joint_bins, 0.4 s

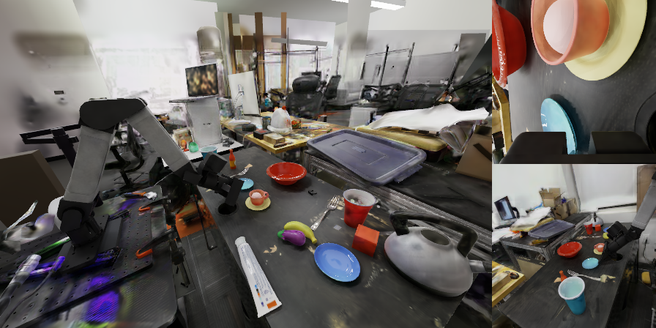R joints -3 122 54 26 -12 76, 478 50 21, 74 17 -65, -62 -20 -76, 1. Camera 267 -546 419, 39 82 -42, 88 -47 -9

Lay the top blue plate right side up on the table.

128 128 129 128 128 126 69
